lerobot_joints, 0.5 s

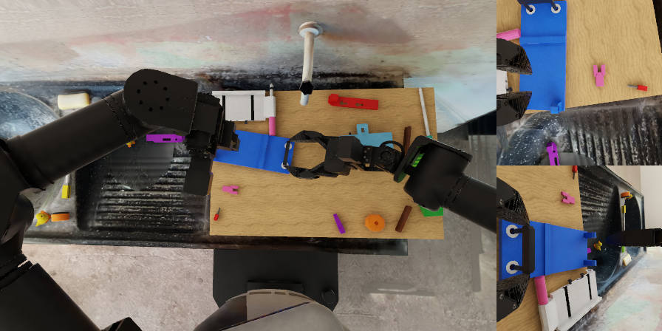R joints 101 -119 -70 -109 -58 -2 23, 410 -42 84, 16 85 -50, 98 -18 1, 65. L joints 62 145 56 -96 -4 -41 -61, 421 120 146, 1 1 -100, 18 98 1, 22. Camera 281 -5 890, 12 9 -99, 1 -100 -9
{"right_j1.pos": 100.5, "right_j2.pos": -119.0, "right_j3.pos": -70.3, "right_j4.pos": -108.9, "right_j5.pos": -57.6, "right_j6.pos": -1.8, "right_j7.pos": 23.3, "right_grip.pos": 71, "left_j1.pos": 62.5, "left_j2.pos": 145.3, "left_j3.pos": 56.3, "left_j4.pos": -96.1, "left_j5.pos": -4.1, "left_j6.pos": -41.4, "left_j7.pos": -61.3, "left_grip.pos": 24}

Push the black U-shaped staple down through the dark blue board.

{"right_j1.pos": 101.2, "right_j2.pos": -119.3, "right_j3.pos": -70.0, "right_j4.pos": -108.0, "right_j5.pos": -57.1, "right_j6.pos": -2.5, "right_j7.pos": 23.2, "right_grip.pos": 27, "left_j1.pos": 62.5, "left_j2.pos": 145.3, "left_j3.pos": 56.3, "left_j4.pos": -96.1, "left_j5.pos": -4.1, "left_j6.pos": -41.4, "left_j7.pos": -61.3, "left_grip.pos": 24}
